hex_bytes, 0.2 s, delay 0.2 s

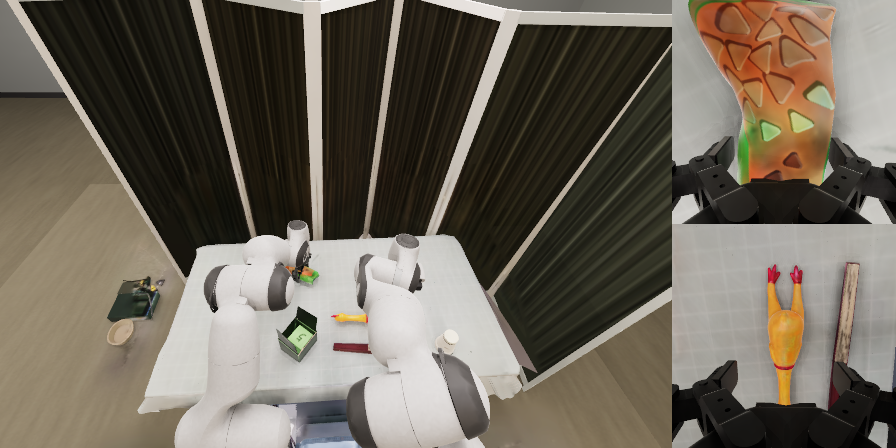R 224 948 540, 0 100 0, -2 0 -100, 85. L -129 1127 762, 0 100 -1, 36 1 93, 85. Camera 1150, 2 72 70, 100 -3 0

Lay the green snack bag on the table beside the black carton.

8008008008008008000007FC7FD800800800800018
